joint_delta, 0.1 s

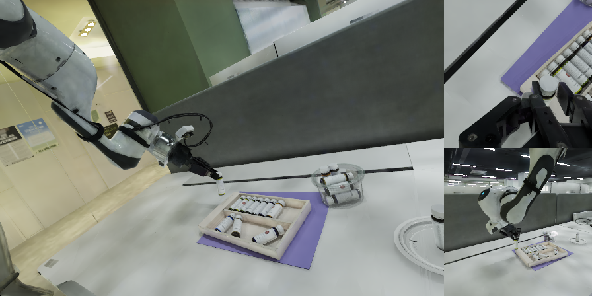R joints 21 44 3 -94 -52 125 -68, 669 142 121, 26 -59 -77, -83 -54 13, 22. Camera 160 -340 374, 75 61 -24, 51 -78 -38

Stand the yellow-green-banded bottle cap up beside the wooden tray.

R595608471625453442612478
